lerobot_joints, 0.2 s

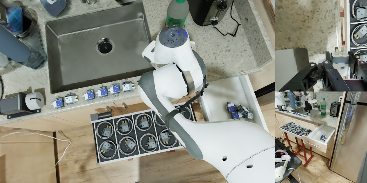R joints -14 38 29 -87 -21 119 -73, 692 105 78, 0 -1 -100, -100 -4 0, 36. Camera 444 181 850, 26 5 -97, -4 -100 -6
{"j1.pos": -13.8, "j2.pos": 37.6, "j3.pos": 28.8, "j4.pos": -87.3, "j5.pos": -21.1, "j6.pos": 118.9, "j7.pos": -72.8, "grip.pos": 41}

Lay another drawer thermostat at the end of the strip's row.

{"j1.pos": -11.7, "j2.pos": 44.8, "j3.pos": 28.6, "j4.pos": -80.4, "j5.pos": -23.6, "j6.pos": 119.1, "j7.pos": -78.9, "grip.pos": 0}
